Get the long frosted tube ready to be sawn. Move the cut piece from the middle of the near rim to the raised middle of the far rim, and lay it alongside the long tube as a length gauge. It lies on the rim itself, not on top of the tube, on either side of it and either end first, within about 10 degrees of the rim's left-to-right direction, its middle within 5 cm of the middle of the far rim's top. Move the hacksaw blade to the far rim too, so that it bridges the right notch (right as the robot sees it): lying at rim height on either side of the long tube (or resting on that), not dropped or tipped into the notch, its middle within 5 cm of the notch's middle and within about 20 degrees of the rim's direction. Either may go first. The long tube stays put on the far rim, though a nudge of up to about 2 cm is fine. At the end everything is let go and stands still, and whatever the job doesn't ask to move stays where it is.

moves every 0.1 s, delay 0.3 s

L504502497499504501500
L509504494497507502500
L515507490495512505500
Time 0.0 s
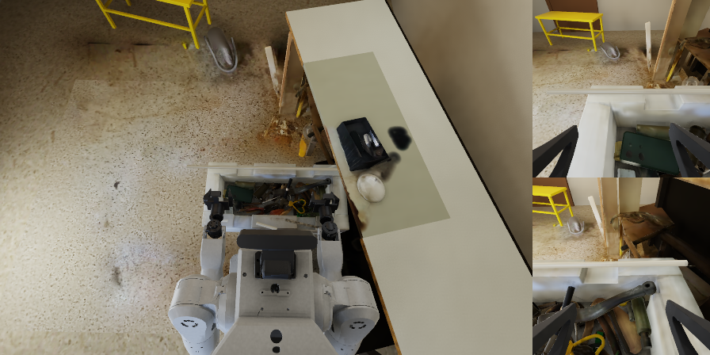C569 R574806346502537593600500498089e565794187 L450803350501536593600502498089e451794190

L518509486494515507500
L519510485494517507493
L518510484494517508493
L519510485494517508493
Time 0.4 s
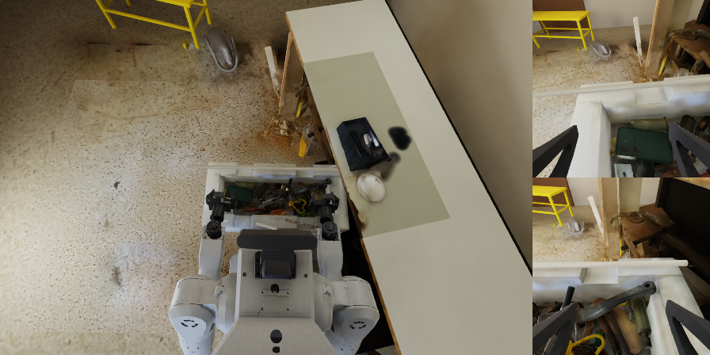C569 R574806346502537593600500498089e565794187 L455804347511539591599506486089e444793189

L519509485494517507500
L518509485494517507495
L518508486494517508500
L519508486494517508495
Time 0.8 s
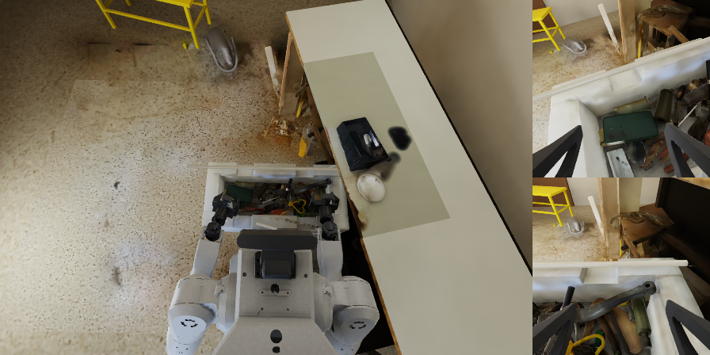C569 R574806346502537593600500498089e565794187 L464808341528548583591513461080e428789189

L518506489495517507500
L517506489496517507495
L517507489495517508500
L517508488495517508495
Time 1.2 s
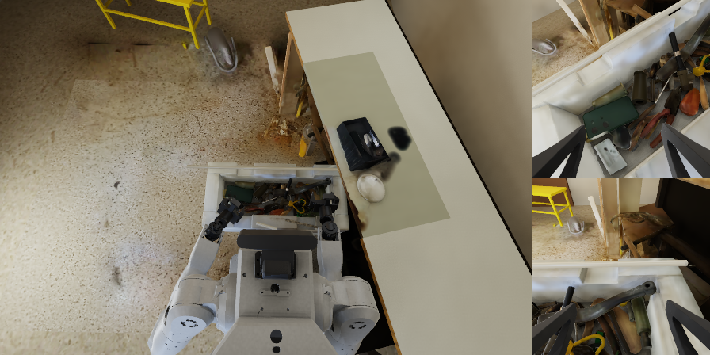C569 R574806346502537593600500498089e565794187 L472812334542559569577517439073e412786194

L517506490495516507500
L516506491495516507495
L516507491495516507500
L515507492496516508495
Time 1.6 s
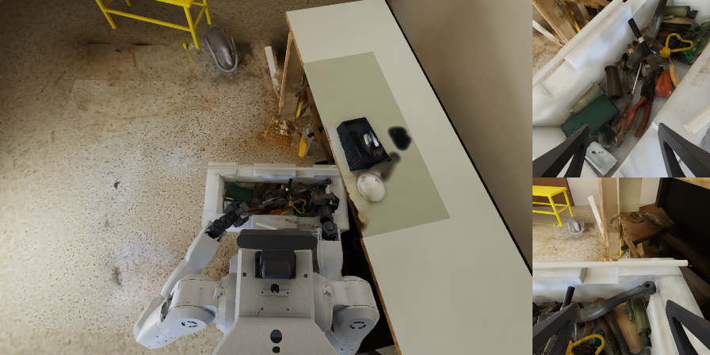C569 R574806346502537593600500498089e565794187 L481815328552567553557519420067e399783204

L515506493496516508500
L516506492495516508495
L515505494496516507500
L515505495496516507495
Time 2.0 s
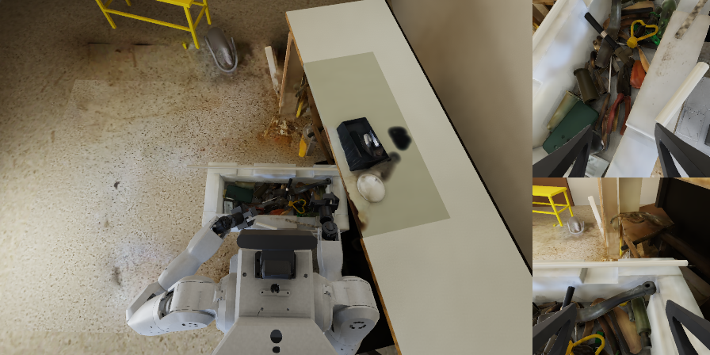C569 R574806346502537593600500498089e565794187 L489819321555576534534517408060e391780218

L515505495496516507500
L517505495496516507495
L517504496496515507500e510507535
L511501501498510505500e511507522
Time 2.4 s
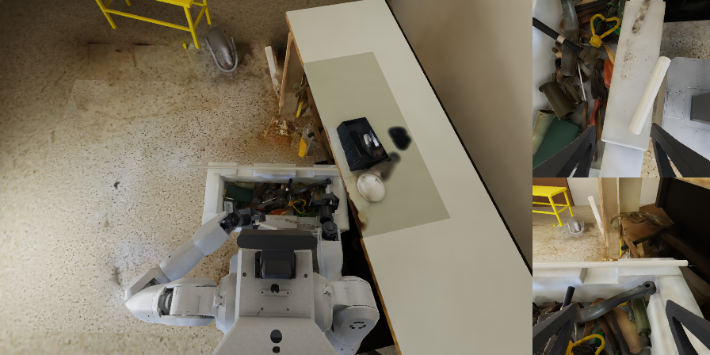C569 R574806346502537593600500498089e565794187 L497823314553583514509511401054e388780233

L511500503499507502500
L513502497498507502500
L511504494497508503500
L509500500499506502500
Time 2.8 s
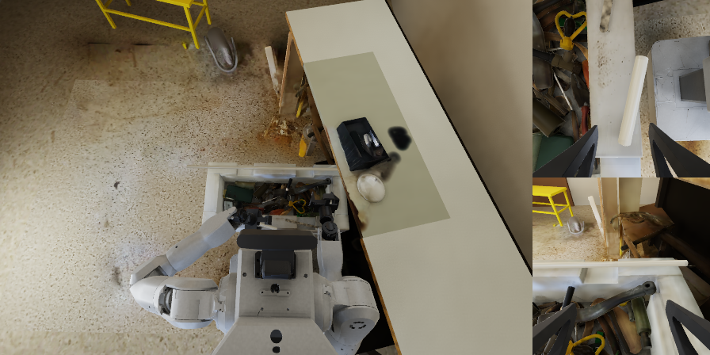C569 R574806346502537593600500498089e565794187 L500825312546589501490506401050e390781244

L507499502499504501500
L507500501499504501495e510506505
L508502497498505502500e511507504
L510501497499504501500
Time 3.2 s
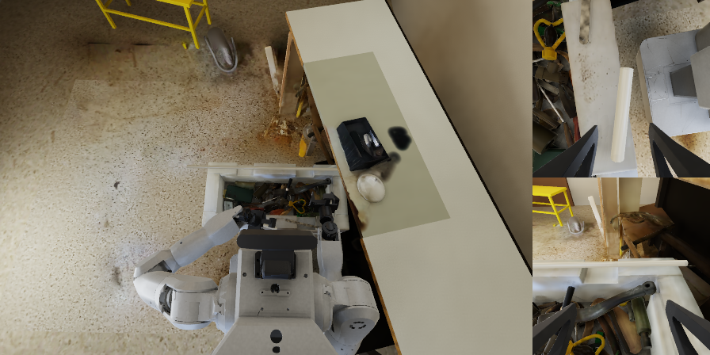C569 R574806346502537593600500498089e565794187 L504827309543590493480502402050e392782250

L508501497499503500500
L503499501
L501499502
hold
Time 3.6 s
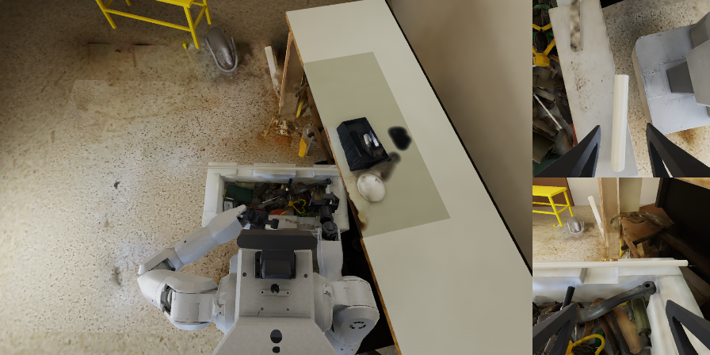C569 R574806346502537593600500498089e565794187 L506828307540591489474500404045e395783252

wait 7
L501502502499502500500
L501505504499503501500
L502506507500503501500
L502503504
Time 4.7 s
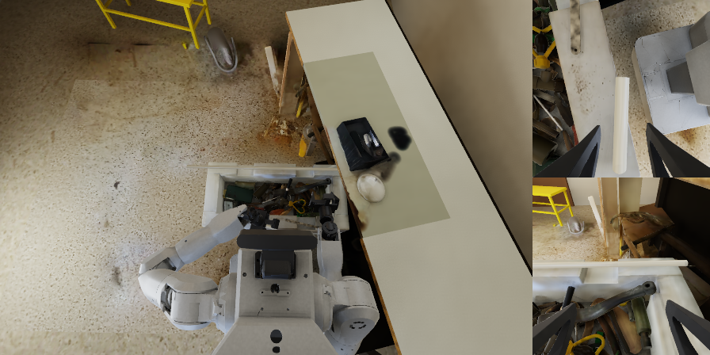C569 R574806346502537593600500498089e565794187 L507828308540591488473500404045e395784253

L501504502500501500494
L500506499500501500494
L500509499e505505491
L500509498e506506490
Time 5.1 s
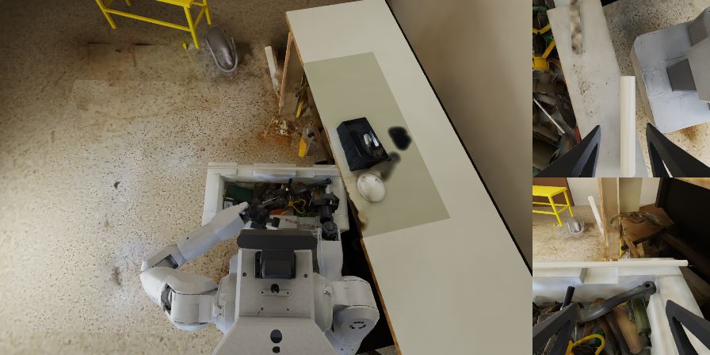C569 R574806346502537593600500498089e565794187 L507829310539591487470499405043e397784255

L502509496
L501509495
L500509497
L500509497
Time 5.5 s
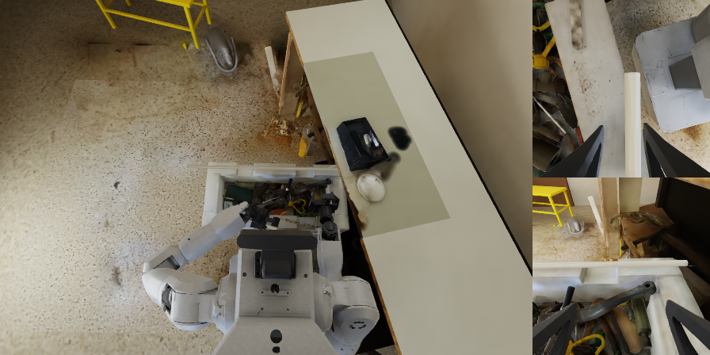C569 R574806346502537593600500498089e565794187 L507832311539591487469500405038e398785254

L501508497
L501508497
L501508497
L500508497
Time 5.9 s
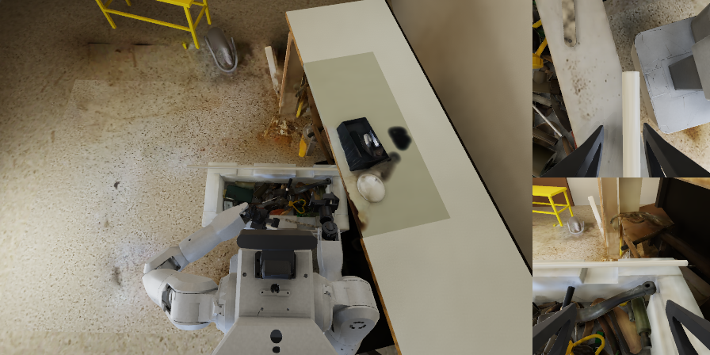C569 R574806346502537593600500498089e565794187 L507834310539591487469499405038e399786253

L500511497
L500500500
hold
hold
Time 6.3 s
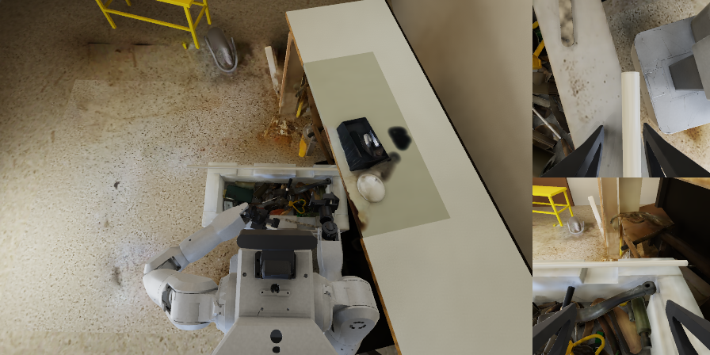C569 R574806346502537593600500498089e565794187 L507835310539591486468499405038e399786252

L500502499
L500500498500500500471
L500498497500500500471
L500498496500501500484
L499499498500501500495
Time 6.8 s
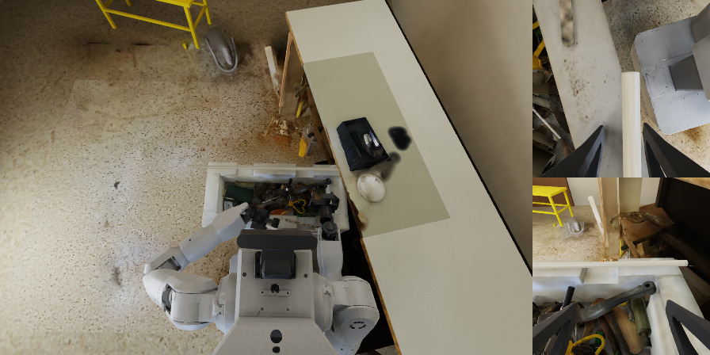C569 R574806346502537593600500498089e565794187 L507835310539591487468500405032e399786252

L500499498500500500495
L500499499500500500495
L500499499500500500504
L500489502
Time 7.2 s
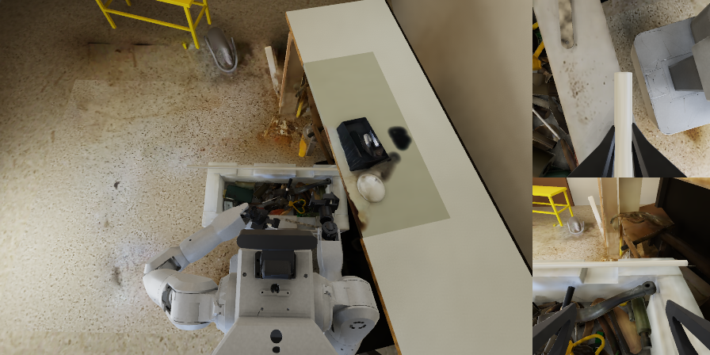C569 R574806346502537593600500498089e565794187 L507835310539591486468499405015e399786253

L500480504
L502473521502498499500
L503470537504496499500
L503480545505495500500
L505491543504495499500
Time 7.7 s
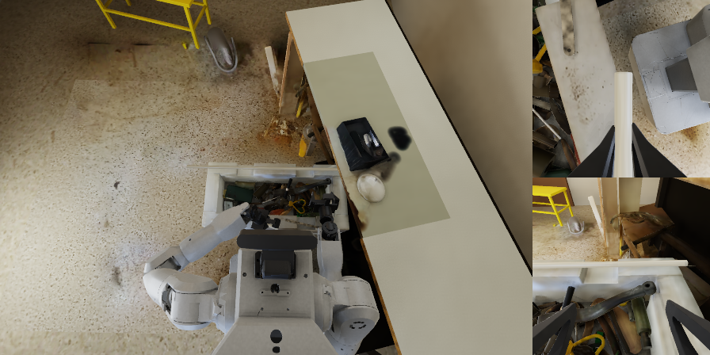C569 R574806346502537593600500498089e565794187 L508831310539591485468498405015e399786254

L505499534503496499500e518507511
L504501532502496500500e518507509
L506500535503496500500
L505499533503496499500
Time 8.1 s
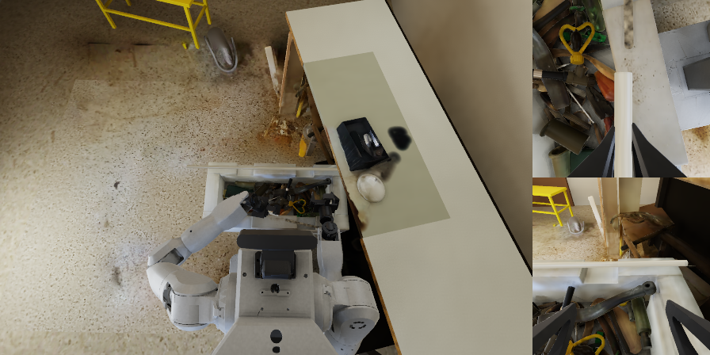C569 R574806346502537593600500498089e565794187 L509824326540591493474504404015e403786262

L504497536504496499500
L503498538503495499500
L504499535503496499500
L505497536504496499500
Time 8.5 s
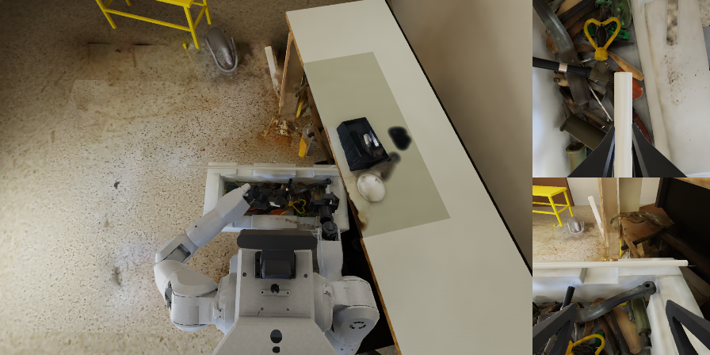C569 R574806346502537593600500498089e565794187 L510825338540591498479507402015e409788266

L505498537504496499500
L504498535503496499500
L504498536503496499500
L504498538504495499500e521502514
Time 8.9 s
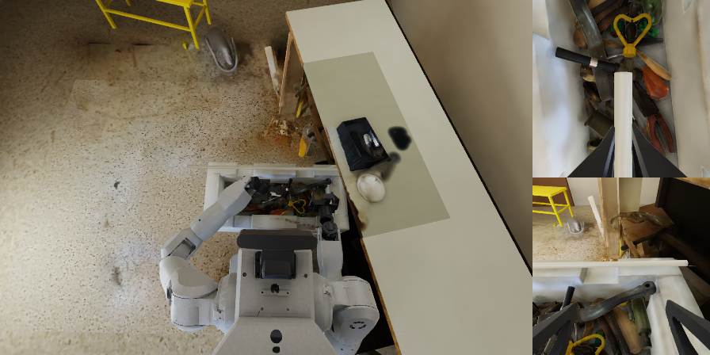C569 R574806346502537593600500498089e565794187 L512825351541591504485511402015e414789272

L504498535503496499500e521502512
L505501530502497499500
L504504527502498499500
L503504524502498499500
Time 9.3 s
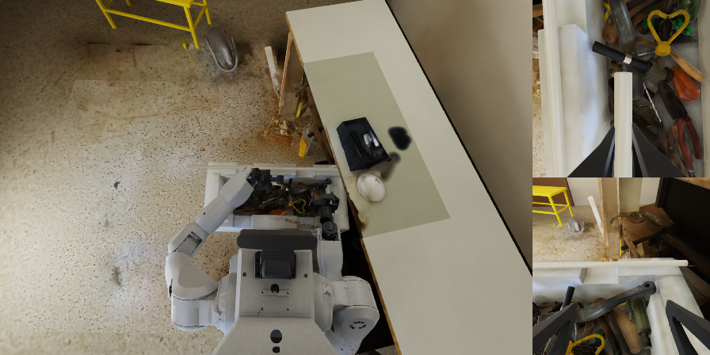C569 R574806346502537593600500498089e565794187 L513825365541590511492516402015e421789277

L502503520
L501501516501498500500
L501500514
L500501511
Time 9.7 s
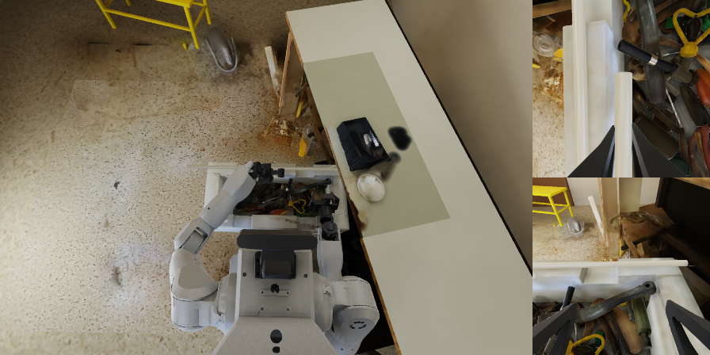C569 R574806346502537593600500498089e565794187 L515827374542590514494518402015e426789281

L500503510
L500502509
L500501509
L501501509
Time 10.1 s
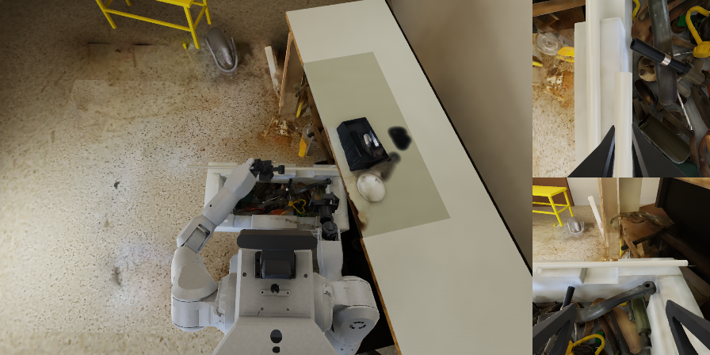C569 R574806346502537593600500498089e565794187 L515829379541590515495518402015e429789283

L500500508
L500499505
L500498503
L500499502
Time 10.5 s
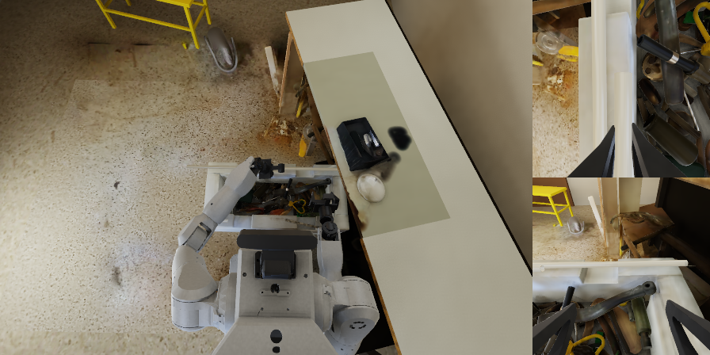C569 R574806346502537593600500498089e565794187 L515830381541590515496518402015e430788284

L501499502
hold
L500499501500500499490
L500499501500500499504
hold
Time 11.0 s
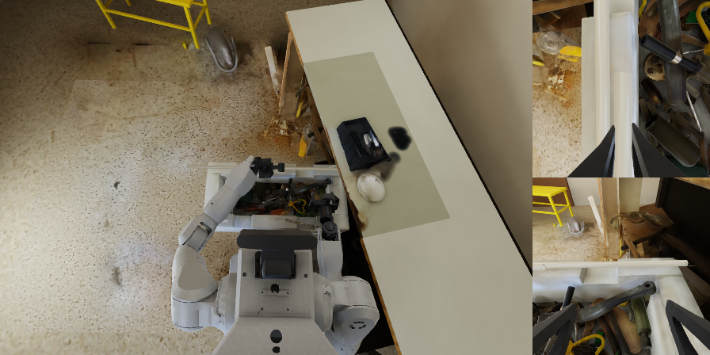C569 R574806346502537593600500498089e565794187 L515830382541590515496518402015e431788285

hold
hold
hold
L500503499
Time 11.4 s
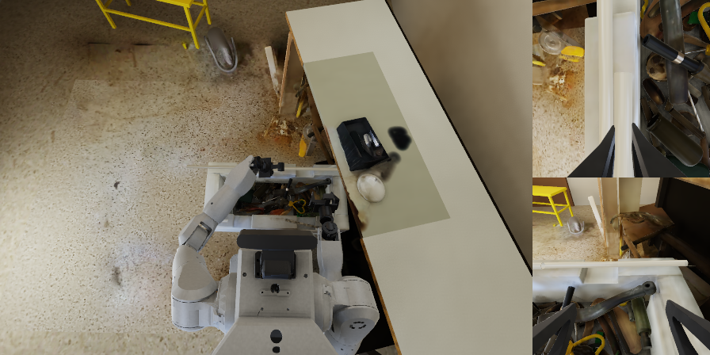C569 R574806346502537593600500498089e565794187 L515829383542590516496519402015e431788285

L499506500
L498508500
L498508500500499500500
L499509499
L500509499
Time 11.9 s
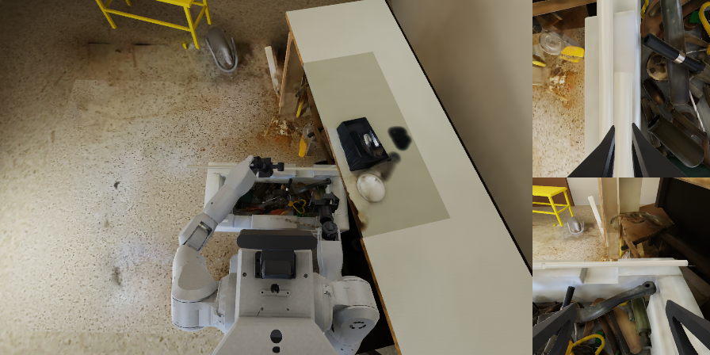C569 R574806346502537593600500498089e565794187 L515830383542589516496519402015e431788285

L500509499
L500508499
L500506499
L500503498500500500490
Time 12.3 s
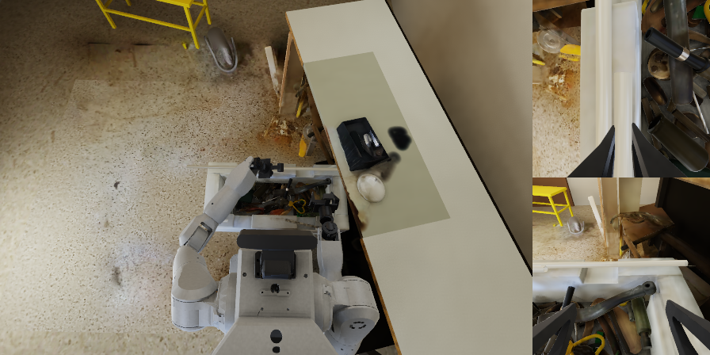C569 R574806346502537593600500498089e565794187 L514833383542589516497519402015e431789284

L500501499500500500504
hold
hold
hold
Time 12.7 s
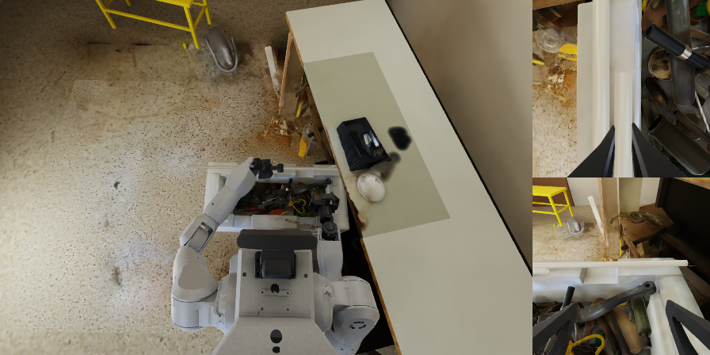C569 R574806346502537593600500498089e565794187 L514835383542589516497519402015e432789284

L500500499500500500514
L500500499500500500506
L498498499
L497495499
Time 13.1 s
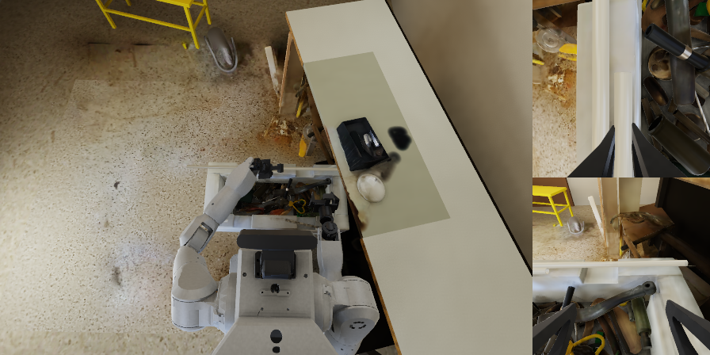C569 R574806346502537593600500498089e565794187 L514835383542589516497519402017e432789284

L490480497500500500524
L484467494500500500524
L474462496501499500540
L468465498501499501529
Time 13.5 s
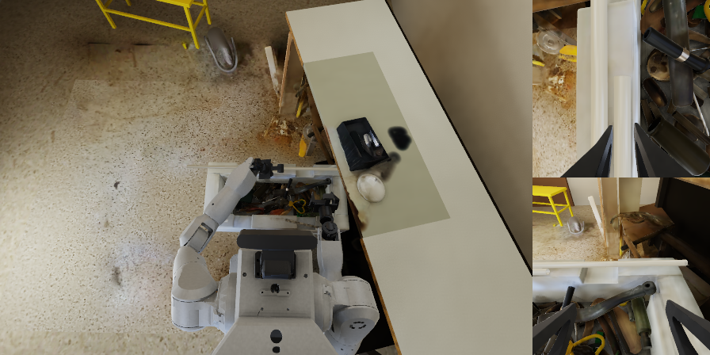C569 R574806346502537593600500498089e565794187 L515833382542589516496519402026e431789284

L468471497500499501533
L471474496500499500520
L482485499500499500510
L492496499
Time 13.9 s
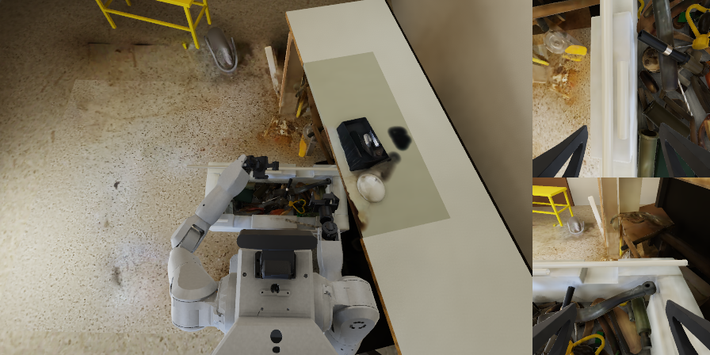C569 R574806346502537593600500498089e565794187 L507820380543589516496519402075e423787283

L498503498
L501501498
L501501499
L501501499
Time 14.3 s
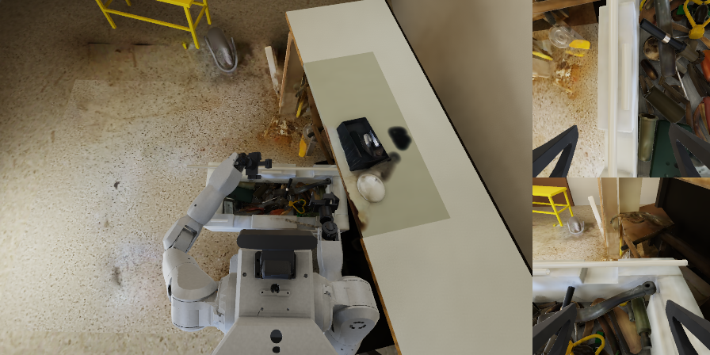C569 R574806346502537593600500498089e565794187 L499814381542589517497520402089e417784283

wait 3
R499500500e500500500
R496499500500498498500e500500500
R491498500501495496500e499500500
R485497500501492494500e499500499
R480497499501490492500e498500499
R478496498501488490500e498500499
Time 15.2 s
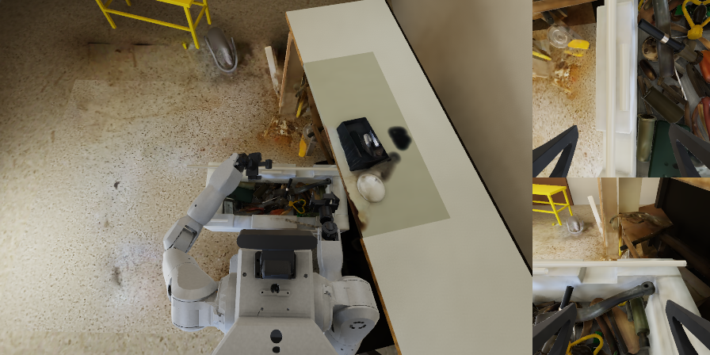C569 R574806346502537593600498499089e565794187 L499814380542589516497519402089e417785282

R476497497500487489500e498500499
R473500495499485488500e497500499
R471503492498484487500e497499499
R472505490497484485500e496499498
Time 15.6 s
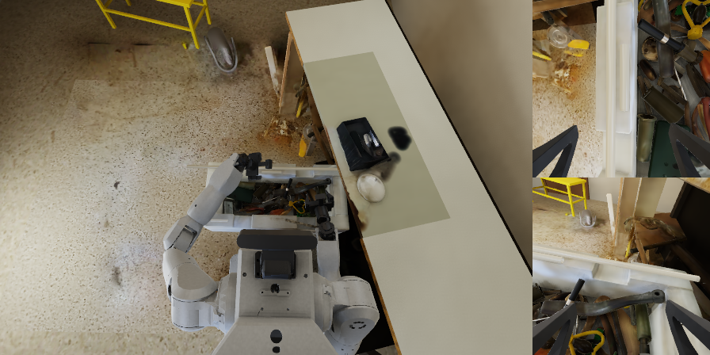C569 R566805345492538592598485515089e565794187 L499814380542589516497519402089e417785282

R473508487496483484500e496499498
R475511485495483484500e496499498
R479514482493484483500e496499498
R483516480492485482500e496499498
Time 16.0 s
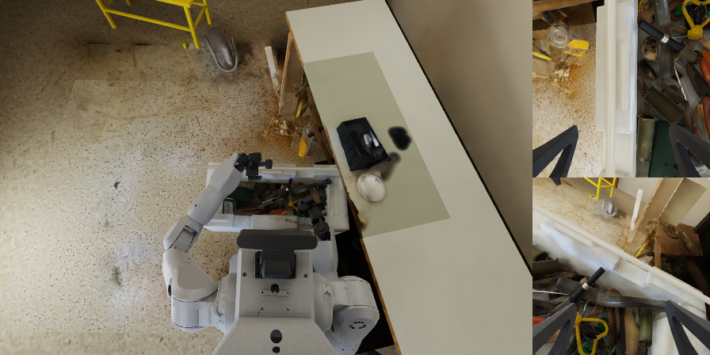C569 R554808342479545587586466539089e564794187 L499814380542589516497519402089e417785282

R487516479491485482500e496499498
R493518477489487482500e496499498
R498517476489489482500e497499498
R501515476489490483500e497499497
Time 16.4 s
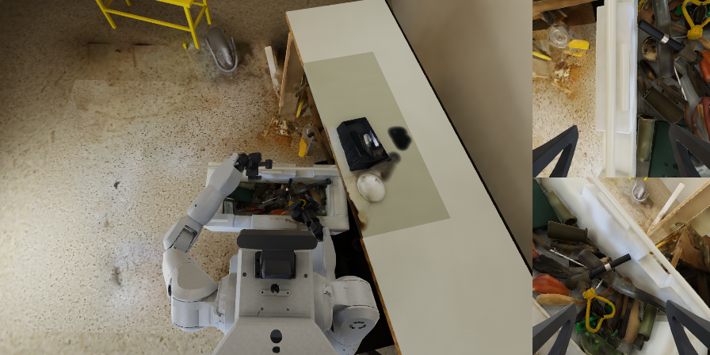C569 R546814334474562574563453562089e563793186 L499814380542589516497519402089e417785282

R505514476489492484500e497499497
R509512477489494484500e496499498
R510509477489495485500e497499498
R511506479490496486500e497499499
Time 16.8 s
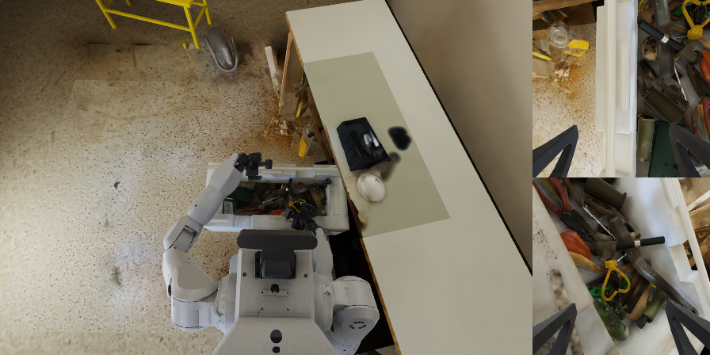C569 R546822324482580558539452579089e562793186 L499814380542589516497519402089e417785282

R511504482491497488500e497499499
R510503485492499490500e497499499
R508501488494499492500e498499499
R505499492496499495500e499499499
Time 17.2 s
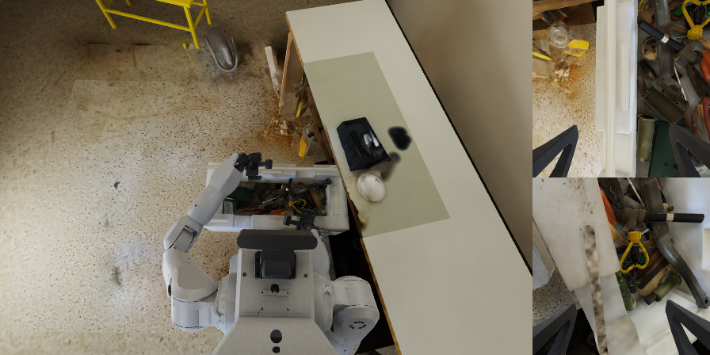C569 R551826315497590542524459588089e561793185 L499814380542589516497519402089e417785282

R503499495498500497500e499499499
R501499498e499499499
hold
hold
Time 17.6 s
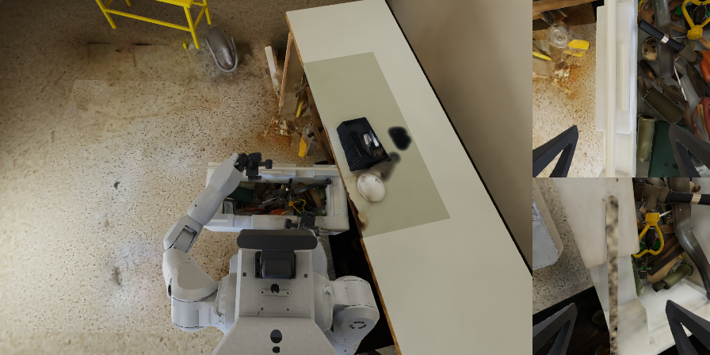C569 R554827310506594535519465592089e560793185 L499814380542589516497519402089e417785282

hold
hold
R497508499500501500474
R496515498500501500474
R496514497500501500486
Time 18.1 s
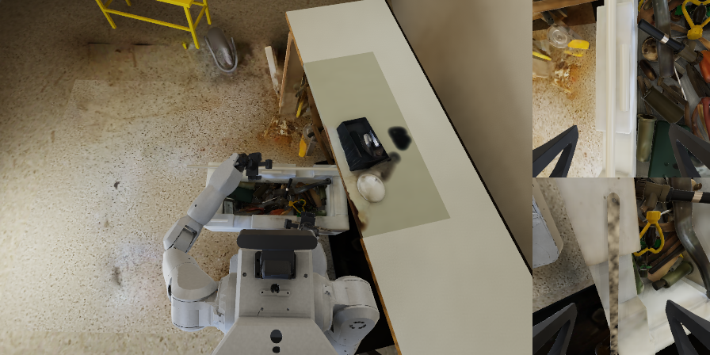C569 R554827310507594534519465592089e560793185 L499814380542589516497519402089e417785282

R498513498499501500475e509500500
R499511502500501501475e511502503
R502511503500500500486
R504509503
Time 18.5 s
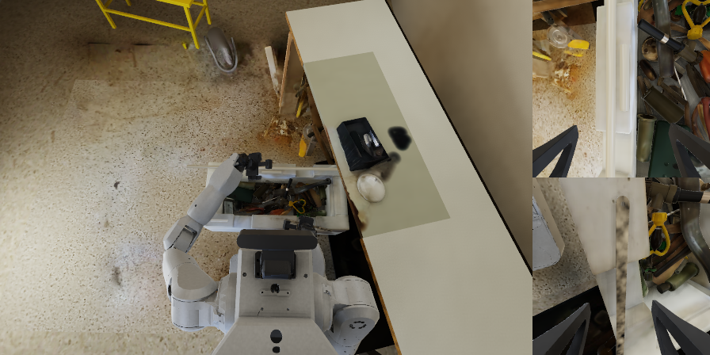C569 R553831309507594534520465592056e559792184 L499814380542589516497519402089e417785282

R501506503
R501506503500500500492
R502507504500501500492e508502504
R501508504500500500495e508502505
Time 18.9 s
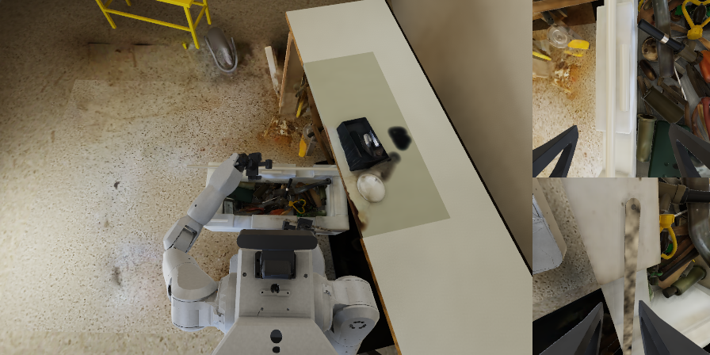C569 R552835308506594533521466592035e561792184 L499814380542589516497519402089e417785282

R503506504
R502503502500500499479
R501503501500500499479
R501504498499500500490
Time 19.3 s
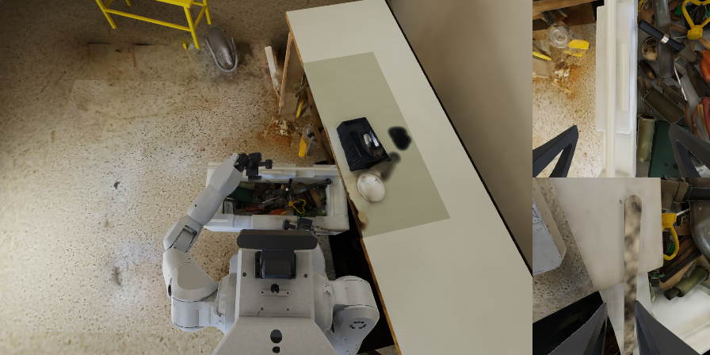C569 R553837310507594533522466592027e563793185 L499814380542589516497519402089e417785282

R500505499
R500505498
R500505498
R500505498
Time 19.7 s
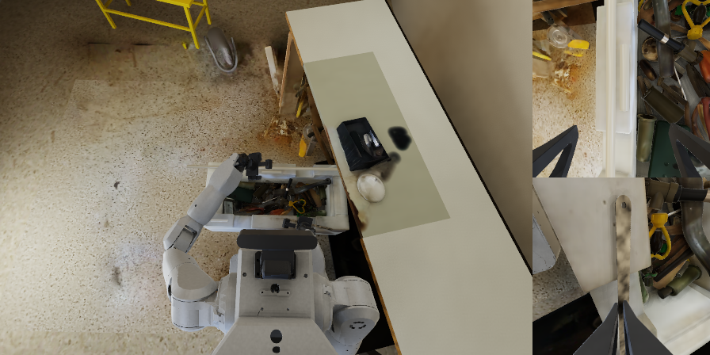C569 R553836312507593536521464591005e563793186 L499814380542589516497519402089e417785282

R500504498
R500504498
R500504498
R500504498
R500504498
R500504498
R500504498
R500504498
R500500497
R499497495
R499493494499500500529
R500489493499500500530
R501490498501500499519
R502493502
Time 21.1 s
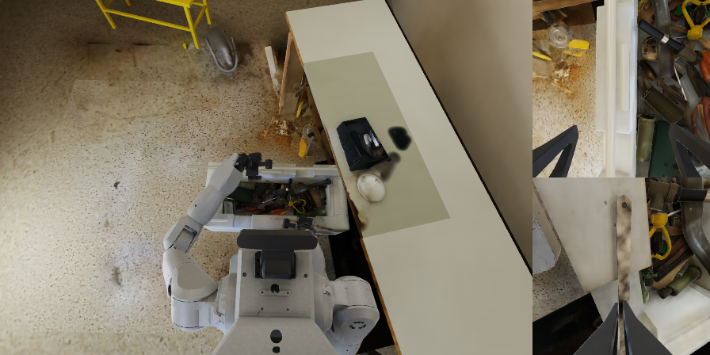C569 R553836311507594535521465591010e563793185 L499814380542589516497519402089e417785282

R501497502
R502497501
R502497501
R502497502
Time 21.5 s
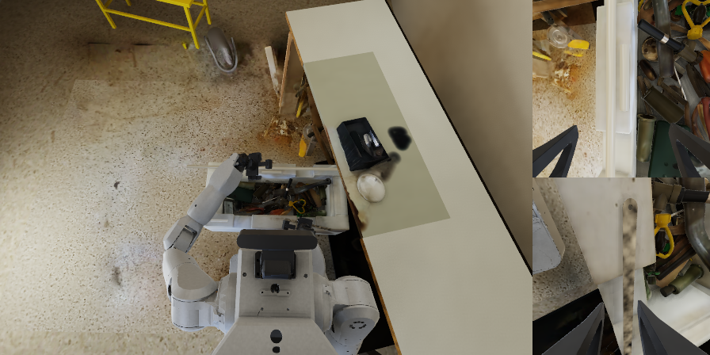C569 R552834309507594534521465591033e563792184 L499814380542589516497519402089e417785282

R501498501
R501498501
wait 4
R500503504500499500500
R500506507499498501500
R500506506
R501506506
R501507504500498500500
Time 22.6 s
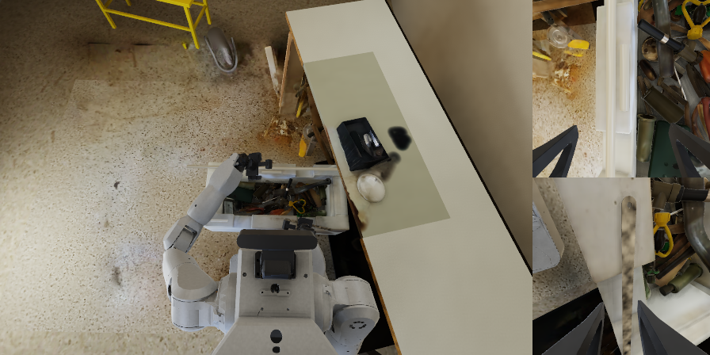C569 R552834309507594534521465592033e563792184 L499814380542589516497519402089e417785282

R500509503
R501506503
R500506503
R499507503
